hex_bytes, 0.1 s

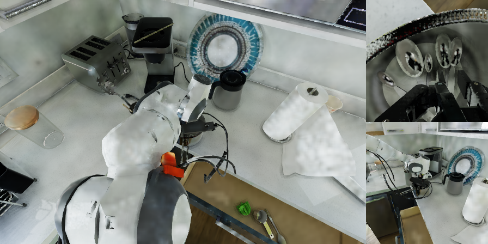R -9 740 429, -22 97 -10, -94 -24 -25, 24. Camera 763, 0 83 56, 100 0 0

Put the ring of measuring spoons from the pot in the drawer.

8008008007F7808806B93
